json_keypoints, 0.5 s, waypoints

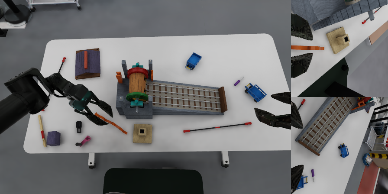R 396 -367 223, 61 42 -67, 58 -82 0, 75. L 377 178 78, -34 -63 -69, -88 48 -1, 29. Camera 146 -4 860, 39 4 -92, 2 -100 -4
{"right": {"points": [323.2, -418.4, 303.7, 368.4, -328.6, 222.8, 423.3, -406.4, 223.1]}, "left": {"points": [417.8, 254.1, 160.9, 355.2, 190.0, 77.4, 398.4, 166.3, 77.7]}}

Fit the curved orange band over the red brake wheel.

{"right": {"points": [323.3, -418.5, 303.8, 368.1, -328.1, 222.9, 423.8, -406.9, 223.2]}, "left": {"points": [409.8, 241.8, 141.0, 359.0, 171.8, 57.2, 376.5, 162.1, 57.2]}}
